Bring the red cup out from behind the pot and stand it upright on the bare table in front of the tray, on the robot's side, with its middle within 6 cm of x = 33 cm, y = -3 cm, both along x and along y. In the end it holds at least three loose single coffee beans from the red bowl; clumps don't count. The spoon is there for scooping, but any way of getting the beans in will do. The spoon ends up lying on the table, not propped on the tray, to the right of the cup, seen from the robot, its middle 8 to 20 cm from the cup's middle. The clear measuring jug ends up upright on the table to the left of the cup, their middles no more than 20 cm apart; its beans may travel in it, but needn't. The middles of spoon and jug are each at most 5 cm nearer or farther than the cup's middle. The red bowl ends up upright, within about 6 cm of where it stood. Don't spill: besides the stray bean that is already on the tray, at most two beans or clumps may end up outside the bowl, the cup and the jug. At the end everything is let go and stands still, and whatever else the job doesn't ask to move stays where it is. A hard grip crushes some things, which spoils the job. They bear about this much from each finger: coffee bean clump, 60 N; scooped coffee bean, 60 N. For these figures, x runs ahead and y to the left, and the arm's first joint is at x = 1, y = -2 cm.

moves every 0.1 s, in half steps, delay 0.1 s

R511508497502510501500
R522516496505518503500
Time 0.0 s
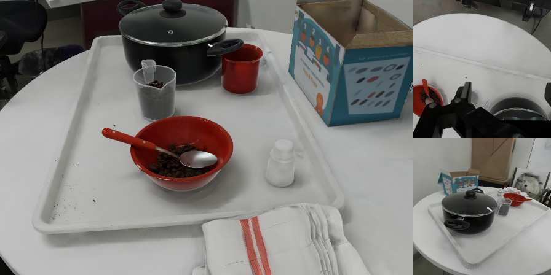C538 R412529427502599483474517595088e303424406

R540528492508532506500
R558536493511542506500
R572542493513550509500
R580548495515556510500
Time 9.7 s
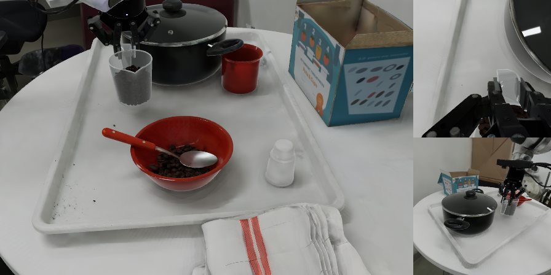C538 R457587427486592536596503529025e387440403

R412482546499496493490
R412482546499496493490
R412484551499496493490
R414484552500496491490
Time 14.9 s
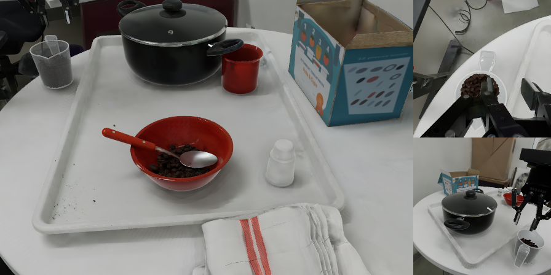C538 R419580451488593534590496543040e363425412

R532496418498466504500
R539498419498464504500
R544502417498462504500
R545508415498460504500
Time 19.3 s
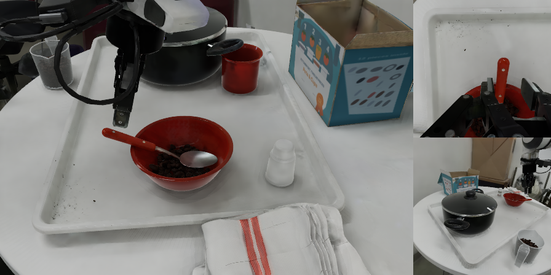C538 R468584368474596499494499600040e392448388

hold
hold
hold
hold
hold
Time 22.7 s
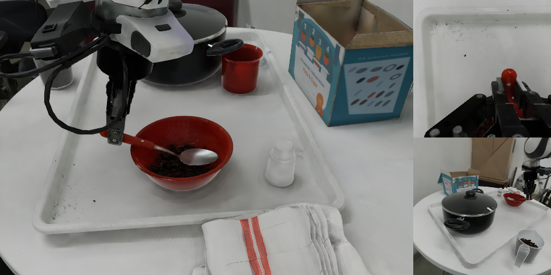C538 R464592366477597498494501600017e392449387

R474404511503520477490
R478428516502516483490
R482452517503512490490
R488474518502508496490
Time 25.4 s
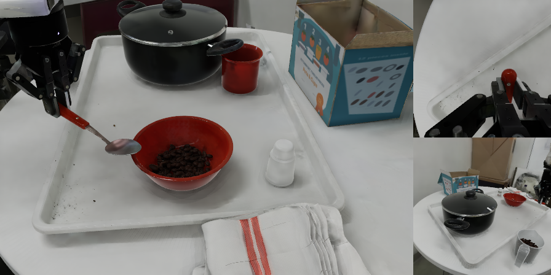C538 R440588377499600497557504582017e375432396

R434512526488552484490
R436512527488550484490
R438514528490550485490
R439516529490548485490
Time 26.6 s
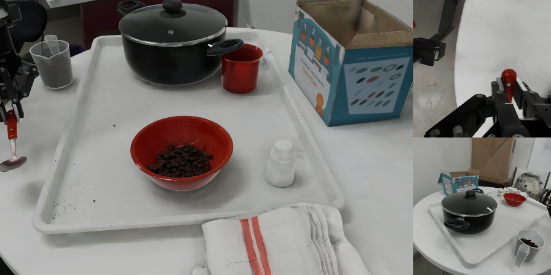C538 R413601388506599486592500539017e383437415

R509542491
R514538491
R518534492
R518534492
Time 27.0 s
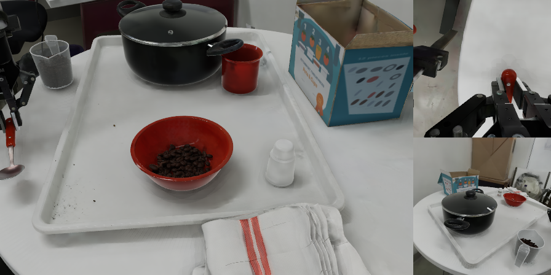C538 R411606389506599485592501539017e388442416

R518530492
R519528490
R519528490
R521524491
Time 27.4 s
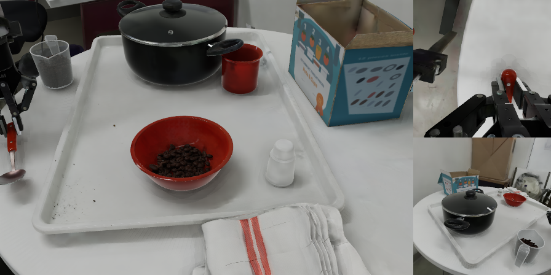C538 R411608389506599485592501539017e391444417

R521520491
R520516492497498496519
R520512492497498496519
R518512492497498496519
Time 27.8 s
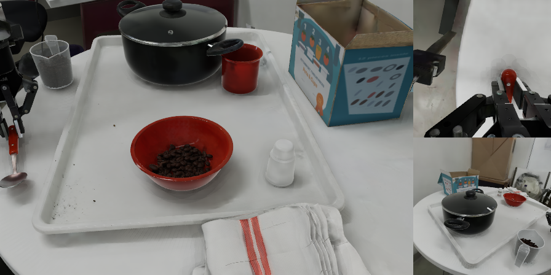C538 R411610388506599485592500539021e392446417

R515512492498498499510
R510510494
R505506496
hold
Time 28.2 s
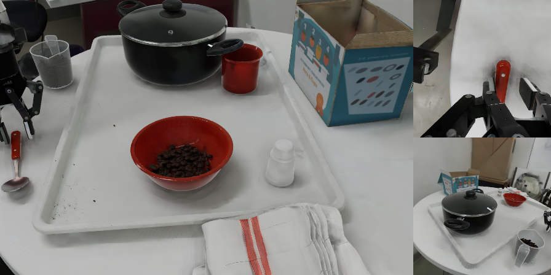C538 R414611387507598484592500539035e394448417

hold
R499496502
R499496502
R499496502
R499496502
R499496502
R499496502
R499496502
R499496502
R499496502
R499496502
R499496502
R497496501
R497496501
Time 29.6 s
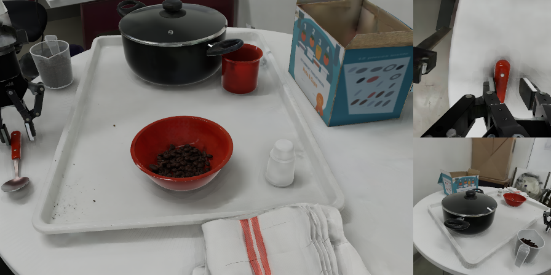C538 R414611387507598484592500539035e394448417

R496498500
R496498500
hold
hold
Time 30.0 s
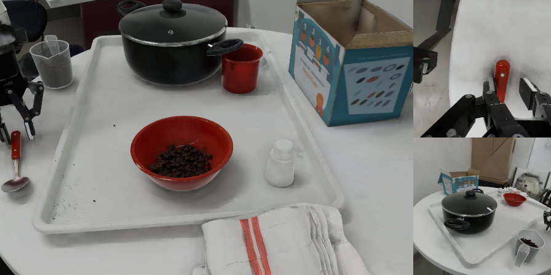C538 R414611387507598484592500539035e394448417

hold
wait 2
R501480498
R501460498
R504434500500498500500
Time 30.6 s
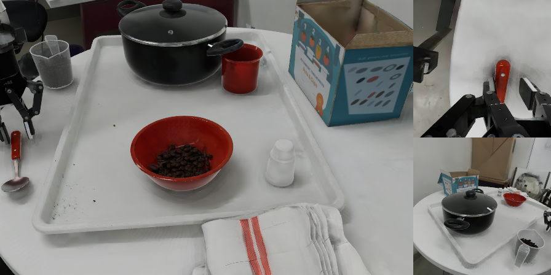C538 R414610388507599485592500540035e391445417

R508414502500494500500
R522410510502486496500
R533414520505478496500
R549432528508468493500
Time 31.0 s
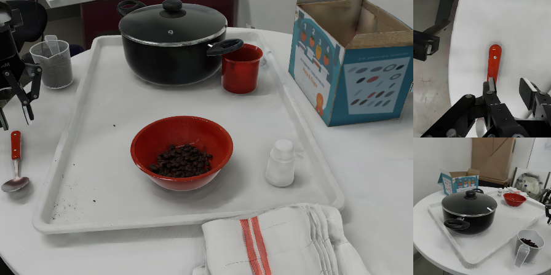C538 R417599388510599486589498545035e383437414

R561448530509458491500
R572460527509454491500
R578468523509450491500
R588474522507450490500
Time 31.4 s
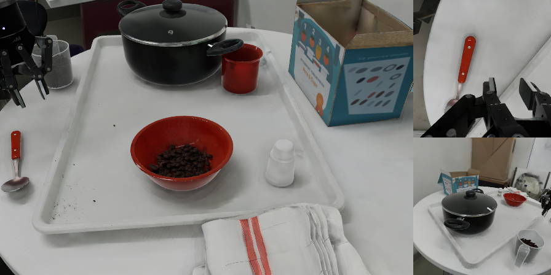C538 R425592393516598493578491562035e376432408

R592476519508450489500
R592478522508448489500
R592480524509448491500
R592482524509448491500
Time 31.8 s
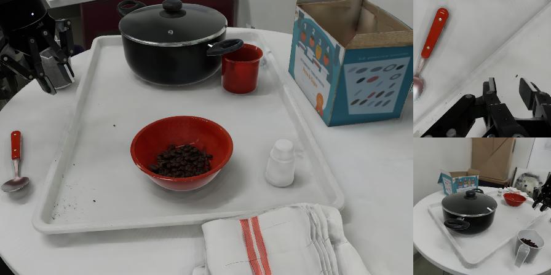C538 R437588397523597503558483580035e373431396

R596484528510448490500
R599488535513448489500
R603494546515448490500
R606496552519450490500
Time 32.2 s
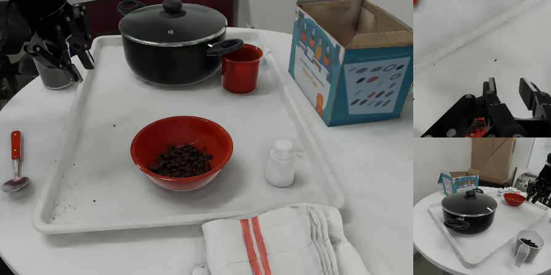C538 R448582398526596511534480592035e370432382

R609494556522450489500
R612492557524450488500
R614488558524450488500
R616486559525450486500
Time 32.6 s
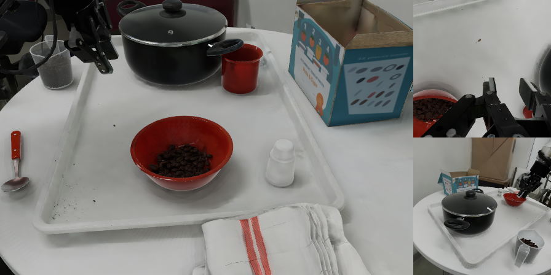C538 R461579403524594523503476597035e369441365

R616484559527450487500
R615484561527450487500
R615484561528452490500
R617488560528454490493
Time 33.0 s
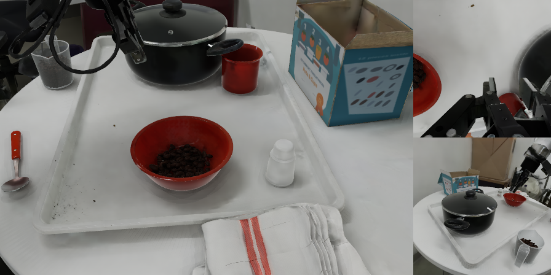C538 R472576407521592532478472593035e370451353

R620494559527456492493
R602500552526468493495
R603510553522472496500
R608516553522474498500
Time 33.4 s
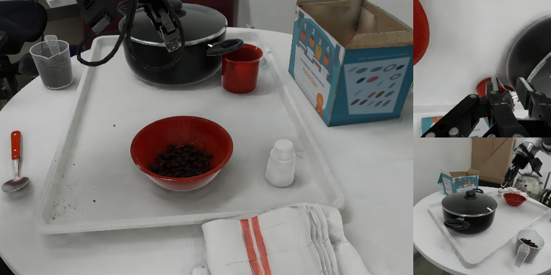C538 R486573410517589543454468583028e376466347

R612518553520474497500
R619522554520474497500
R619526552519474499500
R620532550519474499500
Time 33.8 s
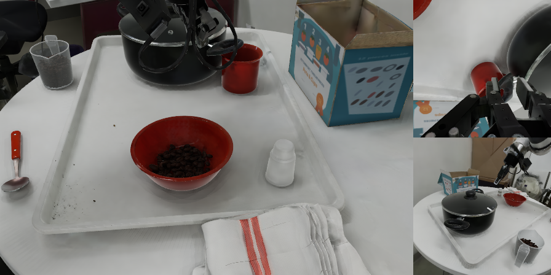C538 R498572413513587548441467574028e383475348

R596532544517482502500
R594538545517484502500
R587542544516486504500
R583544544514486503500
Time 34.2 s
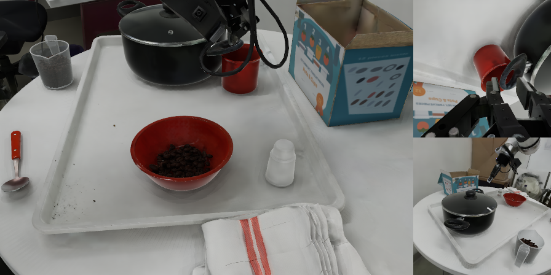C538 R510572416508585552432467565028e393484355

R577544543514490503500
R558544540513494505500
R547546539511498506500
R539548534511498506500
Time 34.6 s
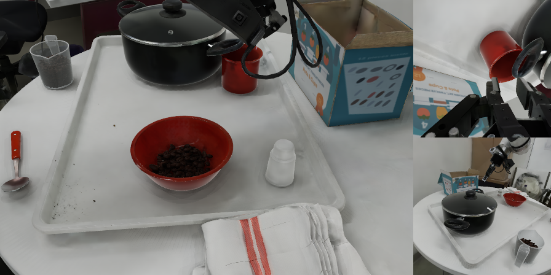C538 R520573418506584555426467559028e400491362

R534548534510500507500
R530548534510500507500
R527548535510502507500
R525548534508502506500
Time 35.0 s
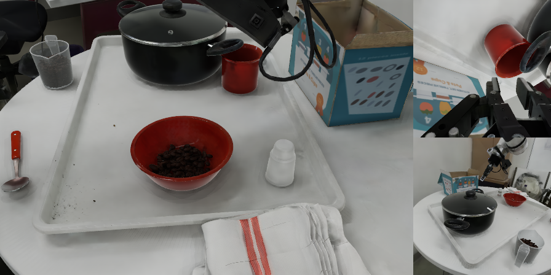C538 R524574419505583556425466557028e404495368

R523550533508502506500
R519550533508502506500
R513550532507502508500
R507548529507504508500e521532545
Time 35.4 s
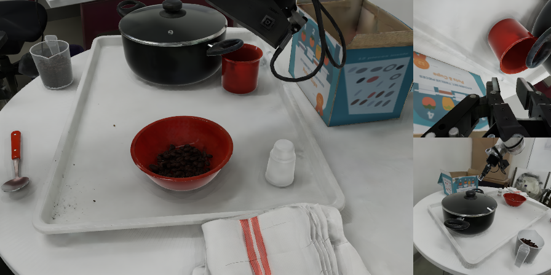C538 R527574420504583556424467555028e406497372

R502548526507504508500
R499548522505504507500
R499548520502504508500
R498546521501504507500
